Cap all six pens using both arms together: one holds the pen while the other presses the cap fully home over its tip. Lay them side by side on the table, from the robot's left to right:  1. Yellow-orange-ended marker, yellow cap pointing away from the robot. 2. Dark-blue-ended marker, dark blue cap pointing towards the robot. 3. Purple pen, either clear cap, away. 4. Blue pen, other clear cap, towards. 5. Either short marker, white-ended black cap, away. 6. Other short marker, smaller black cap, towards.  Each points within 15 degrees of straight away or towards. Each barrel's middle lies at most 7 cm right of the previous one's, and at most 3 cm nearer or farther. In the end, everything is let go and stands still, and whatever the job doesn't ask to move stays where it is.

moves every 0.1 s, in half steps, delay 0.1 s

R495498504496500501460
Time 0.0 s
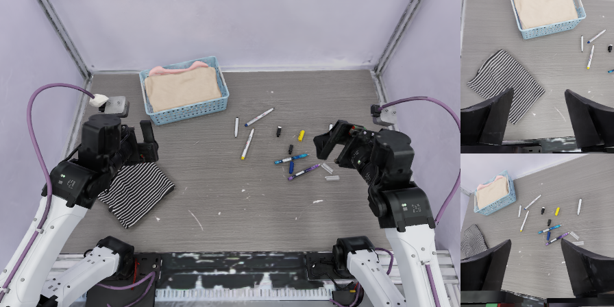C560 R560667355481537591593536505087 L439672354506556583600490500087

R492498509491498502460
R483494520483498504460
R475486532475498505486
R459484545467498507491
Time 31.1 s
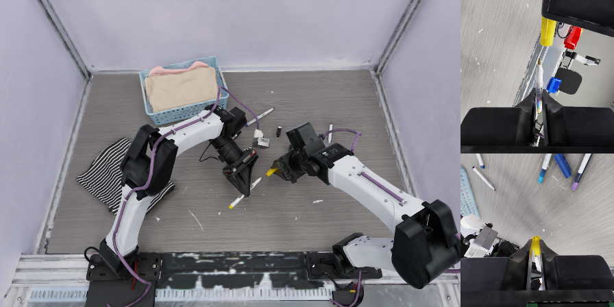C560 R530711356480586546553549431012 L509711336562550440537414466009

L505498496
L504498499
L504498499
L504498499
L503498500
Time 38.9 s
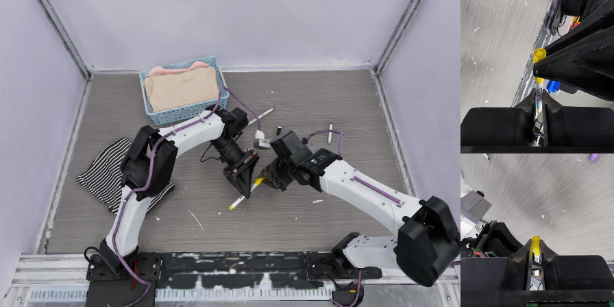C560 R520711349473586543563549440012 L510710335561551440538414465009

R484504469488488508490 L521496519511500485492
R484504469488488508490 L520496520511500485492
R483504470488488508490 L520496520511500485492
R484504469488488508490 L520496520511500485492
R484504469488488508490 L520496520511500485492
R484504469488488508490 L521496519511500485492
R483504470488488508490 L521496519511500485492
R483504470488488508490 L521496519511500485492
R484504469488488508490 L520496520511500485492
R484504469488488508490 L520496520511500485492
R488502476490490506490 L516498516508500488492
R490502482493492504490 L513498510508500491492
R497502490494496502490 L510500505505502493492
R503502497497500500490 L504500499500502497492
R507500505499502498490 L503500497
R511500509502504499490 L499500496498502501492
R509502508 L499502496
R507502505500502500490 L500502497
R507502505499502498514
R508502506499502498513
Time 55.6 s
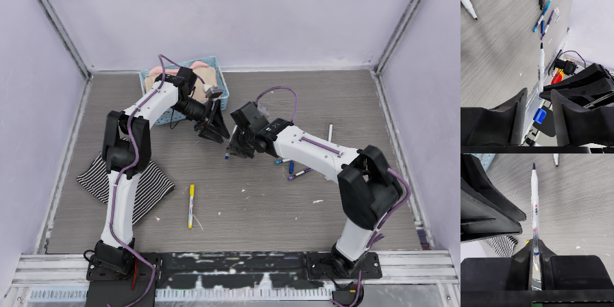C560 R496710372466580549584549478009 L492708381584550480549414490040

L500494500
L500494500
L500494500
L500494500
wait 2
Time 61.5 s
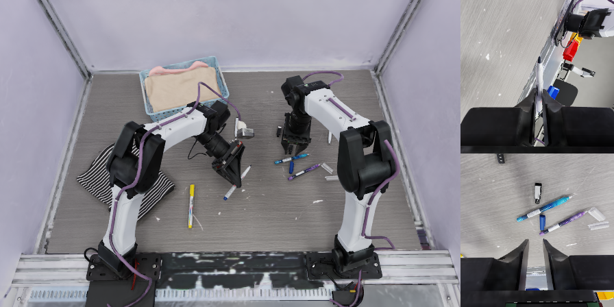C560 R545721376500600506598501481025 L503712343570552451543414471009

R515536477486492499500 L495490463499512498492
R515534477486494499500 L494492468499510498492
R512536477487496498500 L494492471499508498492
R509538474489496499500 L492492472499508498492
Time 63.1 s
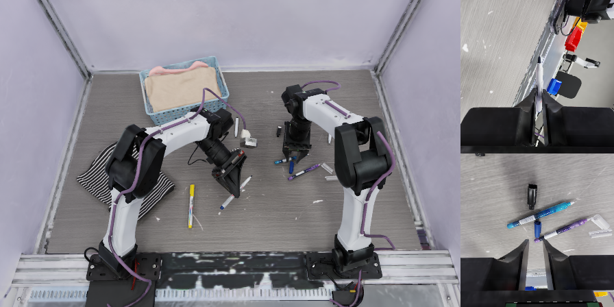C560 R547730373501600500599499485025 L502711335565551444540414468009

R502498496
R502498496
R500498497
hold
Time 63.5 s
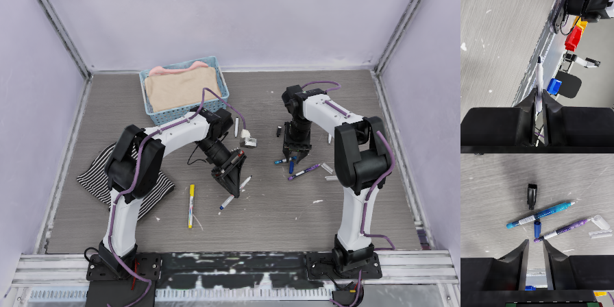C560 R547730373500600500599500486025 L502710335565551444539414467009

hold
hold
hold
hold
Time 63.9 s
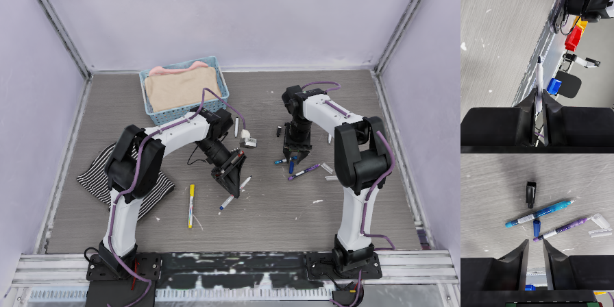C560 R547730372501600499599499486025 L502710335565551444539414468009

hold
R500508500503504500500
R500518500503508500500
R500534500503510500500
R501546502503512500500
R498548507504510502500
R498546510506508500500
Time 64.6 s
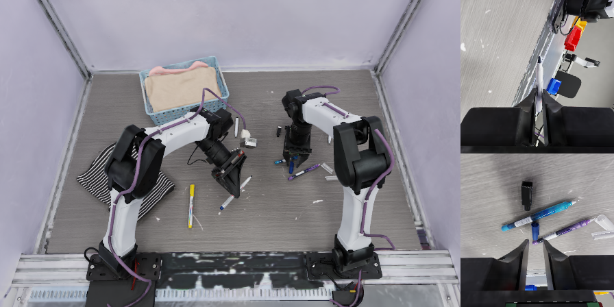C560 R548734371501600497599498484025 L502710335566551444539414468009

R496538511506506500500
R496532514507504502500
R496530511507504502500
R498530510506504500500
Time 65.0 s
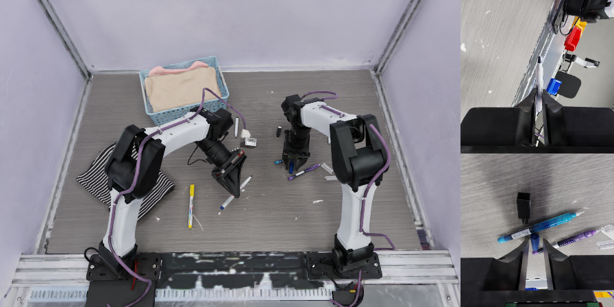C560 R548738371501600497598499482025 L502710335566551444539414468009

R496528508506504500500
R498528510506502500500
R498528510506502500500
R498528510506502500500
R498528510506502500474
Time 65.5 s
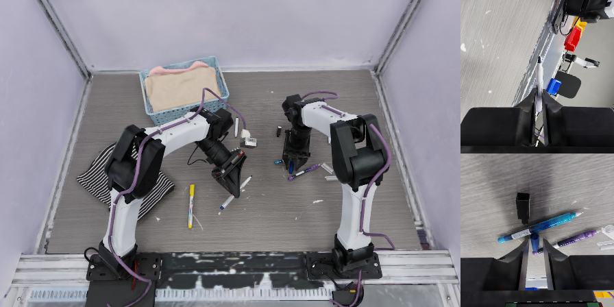C560 R548738371500600497598499482025 L502710335566551444539414468009

R496528508506502500474
R498528510506502500483
R495528510506502500489
R496528511506504500488
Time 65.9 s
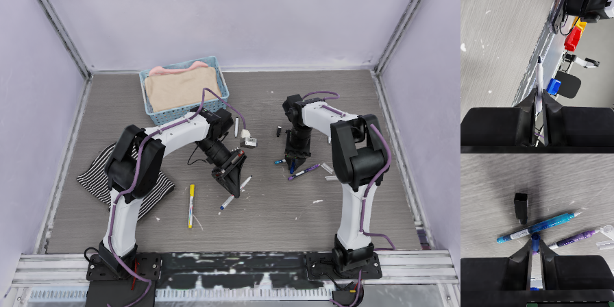C560 R548738371500600497598499481012 L502710335566551444539414468009

R496528511506502500489
R496528511506504500490
R496528511506502500490
R496528511506502500490
R496528511506502500490
R496516511506502500490
R496504511506502500490
R496478511506504500490
R495450512506504500490
R488420513511514507490
R480390517517524511490
R470384517524534519490
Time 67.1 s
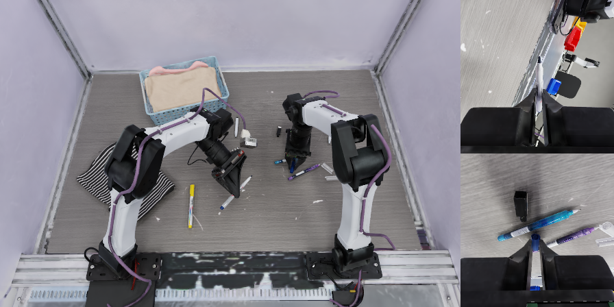C560 R548736371500600496598499479012 L502710335566551444539414468009

R463384515529542525490
R458400515530546530490
R457422505527548532490
R453440500524548535490
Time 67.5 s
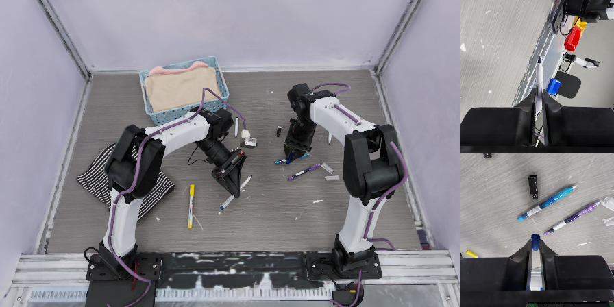C560 R544723372491599508592511463012 L502710335566551444539414468009

R450444503525548536490
R441442505528546539490
R439438505529546541490
R428440493528542542490
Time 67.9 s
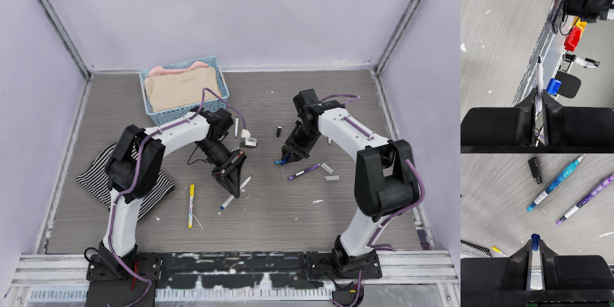C560 R539720368482597517580525445012 L502710335566551444539414468009

R422442485525538542490
R434450493521528534490
R442454494518520527490
R452460496517516520490
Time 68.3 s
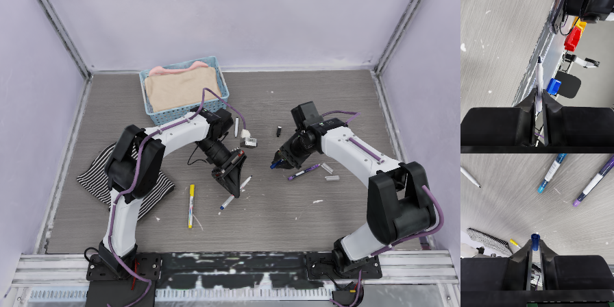C560 R531716363472592527565539435012 L502710335566551444539414468009

R457466489514512517490
R464468491514508514490
R470466499515506511490
R474470501515504508490
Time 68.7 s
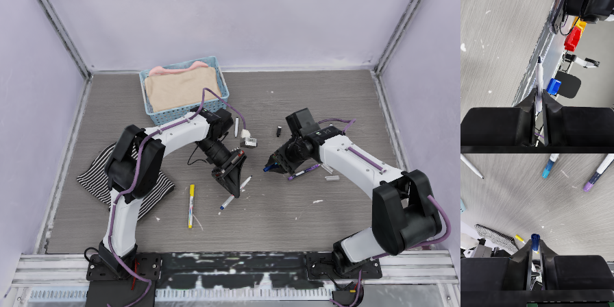C560 R526715360468590529560543433012 L502710335566551444539414468009

R476472499514504507490
R480472501515502506490
R481472503514502504490
R483472501514502504490
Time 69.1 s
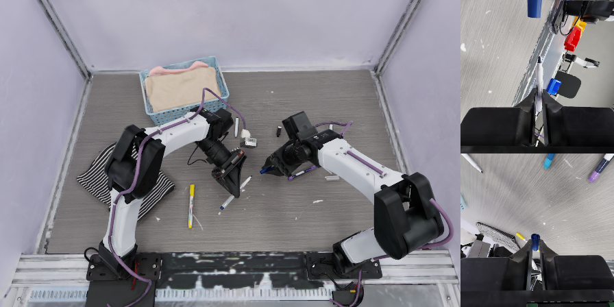C560 R524715358467590530559544432012 L502710335566551444539414468009

R480474498514502504490
R486474502514502504490
R488474508514502504490
R492472512514504504490
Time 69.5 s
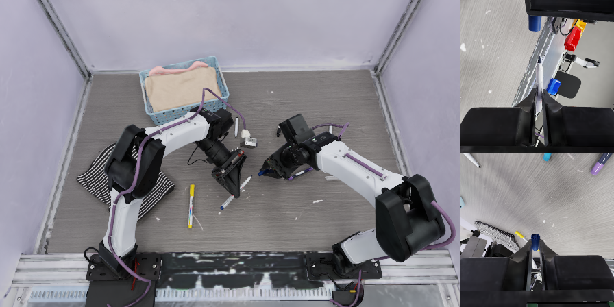C560 R522715356467590530559544433012 L502710335566551444539414468009

R492474512514502504490
R492474512514502504490
R491474511514502504490
R491476511512500505490
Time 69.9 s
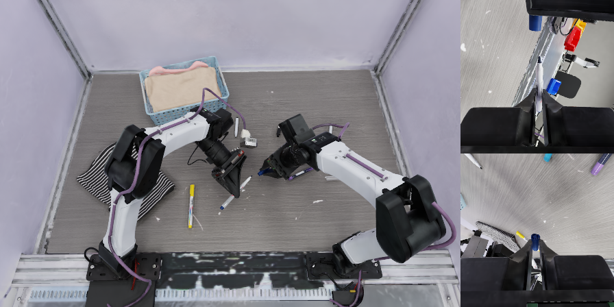C560 R522714356467589531559545433012 L502710335566551444539414468009

R494484508508500504490
R500494506
hold
hold
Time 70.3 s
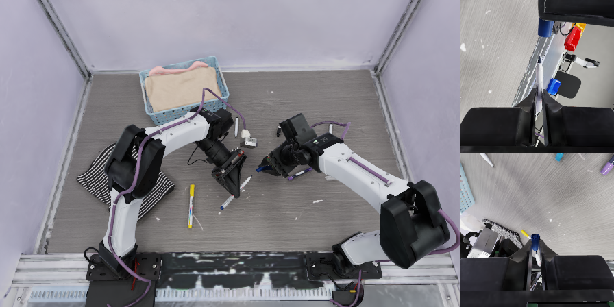C560 R521711358466587536558549435012 L502710335566551444539414468009

hold
R497502497 L500500500
R492502494500496500490 L500498497
R488502489 L500498497
R486502486500494500490 L502496496
R488502489 L502496496
R495500494 L502496499
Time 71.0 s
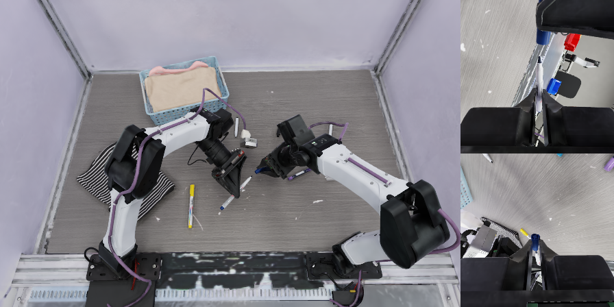C560 R519712356465587535559549436012 L502710335566551444539414468009

L502496499
L500496500
L500496500
L500496500
L500496500
L501496502
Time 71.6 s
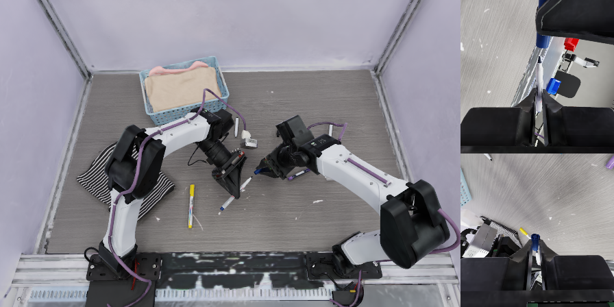C560 R519712356465587535559549436012 L502710334565551444540414468009

L501496502
L501496502
L501496502
L500496500
L500496500
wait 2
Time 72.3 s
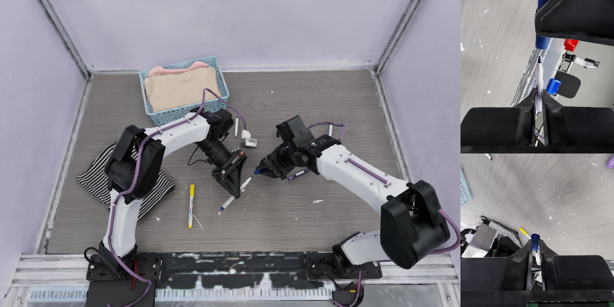C560 R519712356465587535559550437012 L503710335566551444539414468009

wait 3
R495502497499498498490
R489502491499496498490
R485500489499494498490
R484500487500492500490
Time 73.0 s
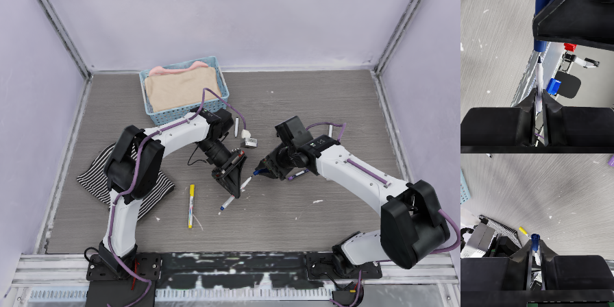C560 R518712355464587534560550437012 L503710334566551444539414468009

R491500492
R491500492
R489500491500494500490
R491502492
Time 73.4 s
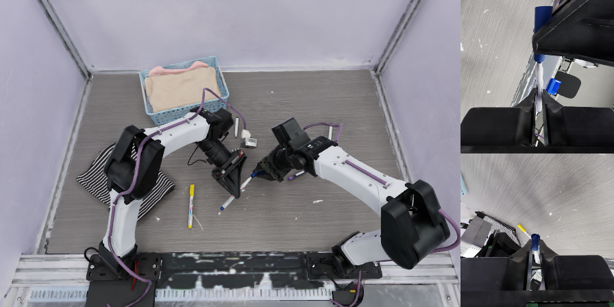C560 R516712353463587533562550439012 L503710334566551444539414468009

R493500495
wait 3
R495500497
R492502494499496498490
R488502489500494500490
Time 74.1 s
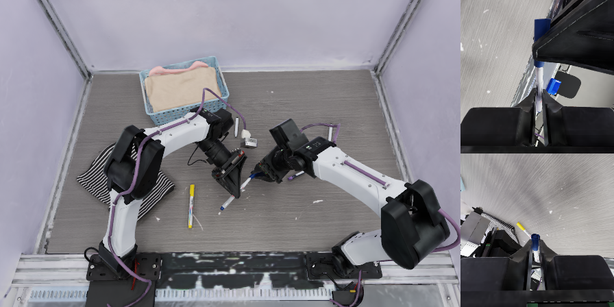C560 R515712352463587533563550440012 L502710334566551444539414468009

R488500489500494500490
R487502488499492498490
R486502486500492500490
R487500488500492500490
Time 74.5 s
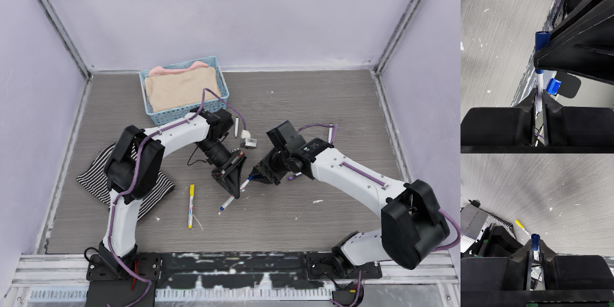C560 R513712350462587532565550442012 L502710334566551444540414468009

R487502488498494501490
R487502488497494500490
R484500484497492500490
R485502482497492500490 L503498503502500496492
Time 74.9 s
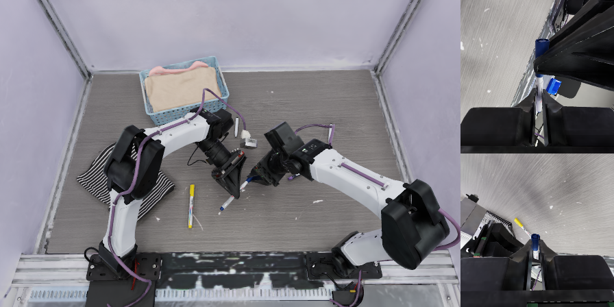C560 R512712350462587532566549444012 L502710334565551444540414468009

R485502482496490501490 L505498506503500495492
R485500479493490504490 L508498509505500493492
R483500477491490505490 L509496511506500492492
R482500473491490505490 L510496512506500492492
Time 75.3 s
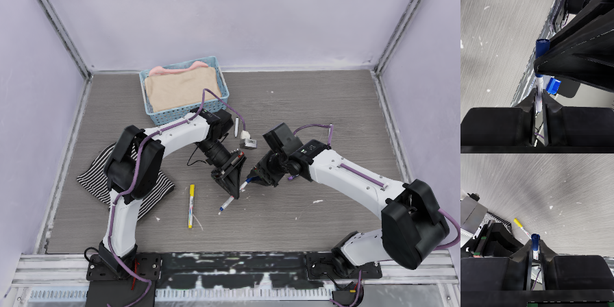C560 R512712349463587532567549444012 L502710334565551444540414468009

R481500471490488506490 L512496514508500491492
R481500469490488506490 L513496515508500491492
R479500466488486508490 L513496518509500489492
R479500463488486508490 L514496520511500488492
R478500461485486507490 L515496521511500488492
R477500457485484507490 L517494523512500487492
R475500455484484509490 L518494524512500487492
R474500454484482509490 L519494526514500486492
R473500449482482510490 L522494529516500484492
R474500451482482510490 L522494529516500484492
R474500451482482510490 L522494529516498484492
R474500451482482510490 L522494529516498484492
R474500451482482510490 L522494529516500484492
R474500451482482510490 L522494529516500484492
R474500451482482510490 L522494529516498484492
R476500453482482510490 L522494529516498484492
R476500453482482510490 L522494529516498484492
R476500453482482510490 L520494530516498484492
R476500453482482510490 L520494530516498484492
R476500453482482510490 L522494529516498484492
R476500453482482510490 L522494529516500484492
R476500453482482510490 L520494527516500484492
R476500453482482510490 L520494527514500486492
R476500453482482510490 L520494527514498486492
R500500500500500500490 L500500500500500500492
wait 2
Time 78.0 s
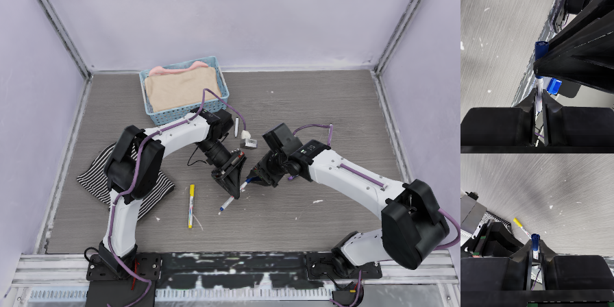C560 R512712349463587532567549444012 L502710334565551444540414467009

hold
R496500495 L500500503
R495500491497496503490 L501500504502500499492
R494500490 L502498506
R492500488495496504490 L505498506503500497492
R493500485495494504490 L505498509505500496492
R490500482494494505490 L506498510505500496492
R489500481494494505490 L508498512506500495492
R489500478491492505490 L509498514508500494492
R488500476491492505490 L510498515506500492492
R487498475490492506490 L511498517508500491492
R485498473490490506490 L514498517509500489492
R485498470488490508490 L515498518509500489492
R483498467488488508490 L515496518509500489492
R482498466486488509490 L515496518509498489492
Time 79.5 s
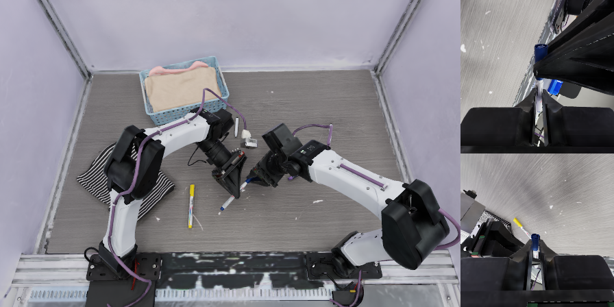C560 R512712349463587532567549445012 L503711335566551445539414466009

R483498467486488509490 L514496517509498489492
R483498467486488509490 L513496518509498489492
R483498467486488509490 L514496517508500491492
R485500470488490508490 L509496514508500494492
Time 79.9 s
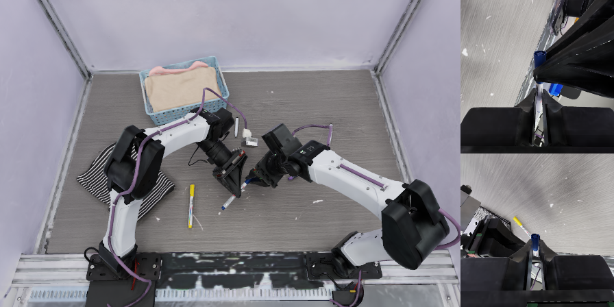C560 R511712348462587531567549445012 L503711335567551446537414465009

R485500470488490508490 L509496514508500494492
R485500470488490508490 L509496514508500494492
R487500472488490508490 L509496514506500495492
R487500472488490508490 L509496514506500495492
R487500472488490508490 L509496514506500495492
R487500472488490508490 L509496514506500495492
R487500472488490508490 L509496514506500495492
R487500472488490508490 L509496514506500495492
R487500472488490508490 L509496514508500494492
R490500479491494505490 L505496506503500497492
R495500488495496504490 L501498502500500500492
R499498498498500501490 L498498494497500503492
R505498509500504500490 L492500488492502506492
R510498515503506500490 L490500482492502509492
R514498522504508499490 L488500479489502512492
R512498521504508499490 L489500481491502511492
R510498518504506499490 L489500483491500511492
R510498518504506499514 L487500485491500511492
R510498518504506499513 L487500485491500511492
R510498518504506499512 L487500485491500511492
R515500524506510495500 L485500482489502512492
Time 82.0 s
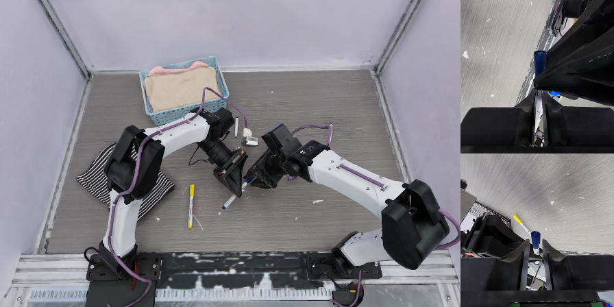C560 R510711347460587529567550445024 L504710336567550446536414465009

R523490525508510494500 L485502482489500512492
R528480521508510494500 L484502484491500511492
R540456516506510492500 L487502488492500509492
R553434516506510492500 L489504491495502510492
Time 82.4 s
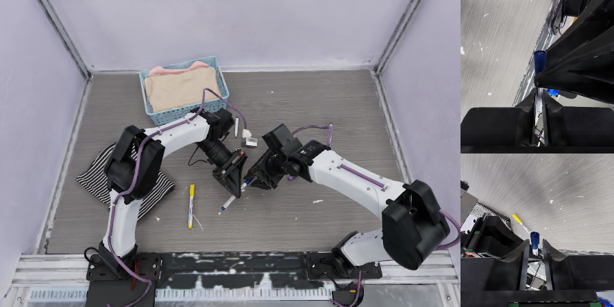C560 R511711347460587529567549444024 L503710335566550445538414467009

R568434534502516487500 L491506492500504506492
R581444549499520483500 L493510495505504503492
R588466551493520477500 L493512498508506501492
R592494550485520473511 L493514498514510498492
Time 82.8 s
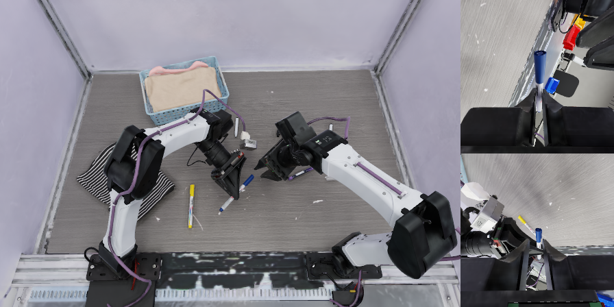C560 R520702351464588532564548440024 L502710333565551443540414470009

R594512549481518471511 L490514495519514497492
R598522551480520470508 L491514492523516496492
R575516536487514475500 L492510491519514497492
R574516535486514478500 L489510491522516495492
